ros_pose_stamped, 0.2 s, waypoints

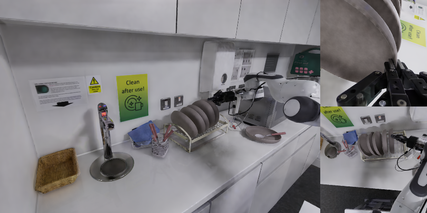R 746 -265 247, 54 82 -19, -16 32 93, 8. Camera 142 627 555, 75 -58 -33, -61 -79 0
pose: {position: {x: 0.7465, y: -0.2648, z: 0.2466}, orientation: {x: 0.101, y: 0.763, z: 0.575, w: 0.278}}
gripper: {position: 0.0076}

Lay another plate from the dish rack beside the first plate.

pose: {position: {x: 0.7431, y: -0.2637, z: 0.2724}, orientation: {x: 0.102, y: 0.759, z: 0.580, w: 0.277}}
gripper: {position: 0.0000}
